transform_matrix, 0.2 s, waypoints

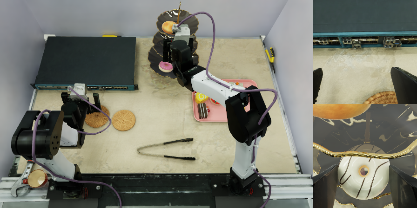R 522 -86 178, 95 1 -31, 1 -100 2, 63. L 369 299 53, 97 -2 -23, -2 -100 -3, 88. Camera -147 16 954, 47 -2 -88, -2 -100 1
right matrix: 0.305 0.015 0.952 0.522 0.020 -1.000 0.009 -0.086 0.952 0.017 -0.305 0.178; gripper: 0.063
left matrix: 0.232 -0.024 0.972 0.369 -0.038 -0.999 -0.016 0.299 0.972 -0.033 -0.233 0.053; gripper: 0.088

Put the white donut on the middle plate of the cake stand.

right matrix: 0.281 -0.012 0.960 0.527 0.007 -1.000 -0.014 -0.089 0.960 0.011 -0.281 0.172; gripper: 0.052
left matrix: 0.231 -0.024 0.973 0.370 -0.038 -0.999 -0.016 0.299 0.972 -0.033 -0.232 0.053
